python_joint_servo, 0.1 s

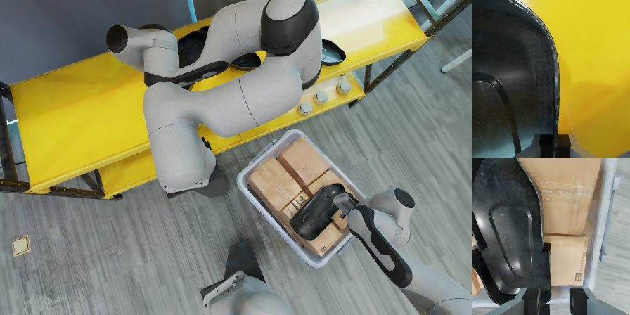R joints -33 70 39 -107 -66 125 77, 479 -177 -67, -31 -16 -94, 33 -94 5, 23. L joints -7 70 78 -159 -114 110 -25, 1 628 139, 19 27 -94, -75 66 4, 2. Camera 70 33 906, 9 21 -97, 92 -38 0
right.servo_j([-0.575, 1.220, 0.688, -1.874, -1.157, 2.177, 1.336])
right.gripper.move(0.023)
left.servo_j([-0.119, 1.221, 1.364, -2.772, -1.988, 1.913, -0.437])
left.gripper.move(0.002)

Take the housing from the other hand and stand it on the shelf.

right.gripper.move(0.026)
left.servo_j([0.102, 1.254, 1.363, -2.725, -1.974, 1.868, -0.391])
left.gripper.move(0.000)
